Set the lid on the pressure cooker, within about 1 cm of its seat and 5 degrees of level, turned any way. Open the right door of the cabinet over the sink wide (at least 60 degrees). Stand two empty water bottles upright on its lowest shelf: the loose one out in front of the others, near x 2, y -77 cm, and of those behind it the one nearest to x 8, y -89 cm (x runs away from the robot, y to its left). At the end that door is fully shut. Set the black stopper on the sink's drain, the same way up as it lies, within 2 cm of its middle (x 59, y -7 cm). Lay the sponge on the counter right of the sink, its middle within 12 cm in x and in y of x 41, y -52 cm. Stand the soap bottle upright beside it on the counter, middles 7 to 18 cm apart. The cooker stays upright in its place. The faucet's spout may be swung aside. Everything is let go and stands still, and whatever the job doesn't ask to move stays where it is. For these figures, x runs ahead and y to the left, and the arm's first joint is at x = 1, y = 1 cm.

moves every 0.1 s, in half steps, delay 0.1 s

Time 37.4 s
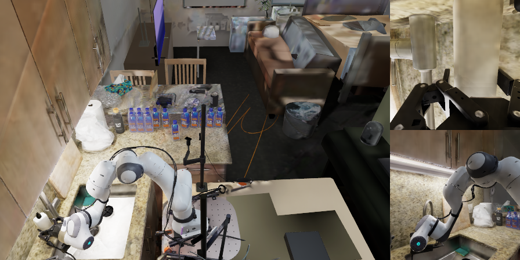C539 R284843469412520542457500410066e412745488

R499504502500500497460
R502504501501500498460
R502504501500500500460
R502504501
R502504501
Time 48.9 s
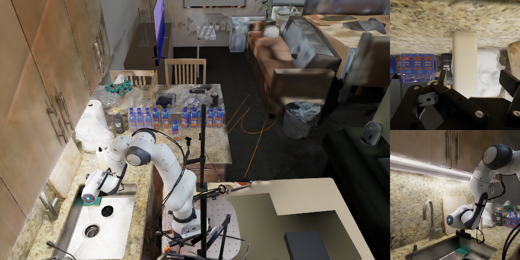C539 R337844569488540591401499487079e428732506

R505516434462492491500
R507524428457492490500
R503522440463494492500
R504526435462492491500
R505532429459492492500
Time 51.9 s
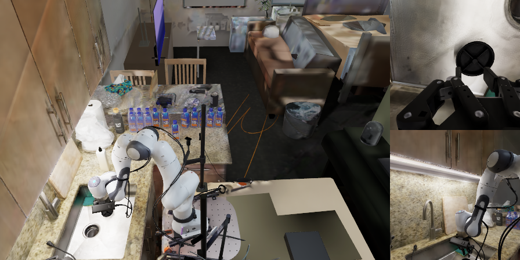C539 R351885528497597523402502478037e428735517

R478508503495496504500
R478508503495498504500
R483506502
R490504500
R495502496
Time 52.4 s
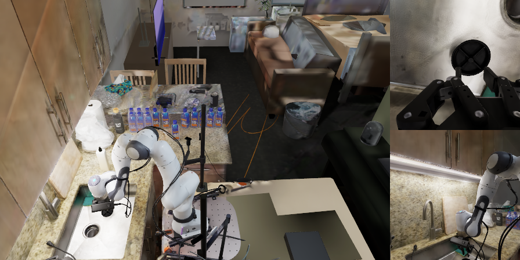C539 R348886529495598520403500477037e428736518

R499500494
R501498496
R503496500
R503496502
R503496502
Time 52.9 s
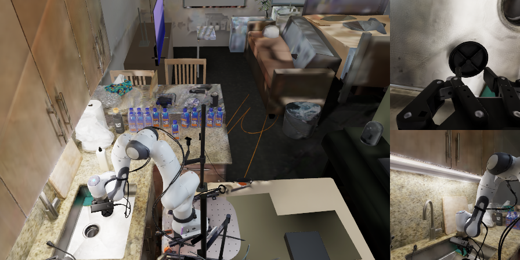C539 R347886528495598519403499477037e427737519

R503496502
R503496502
R503496502
R503496502
R503496502
R503496502
R503496502
R503496502
R504498501
R504498501
R504500501
R506500499
R504526505
R500546510
R496554512
R488564509
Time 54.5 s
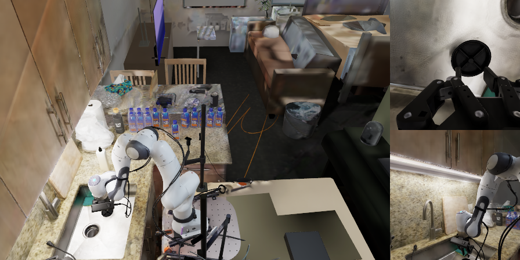C539 R349887530496598520403501477037e427737519

R479564504
R473560502
R470556503
R472550501
R472544501
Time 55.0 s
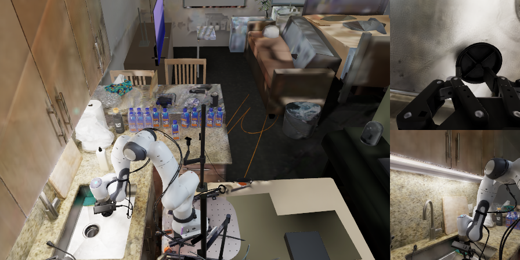C539 R350895531497598520403502478037e423741521

R474542501
R474540501
R477540500
R477536500
R478530499
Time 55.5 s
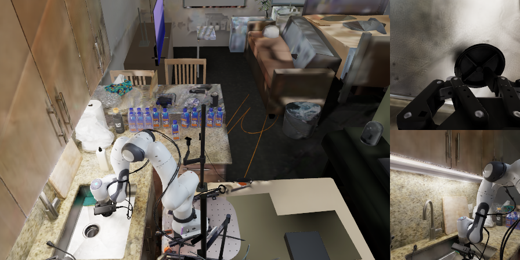C539 R349898532497598520403502478037e421744522

R478526496
R478522496
R478522496
R480522497500498503464
R482520497500498503464
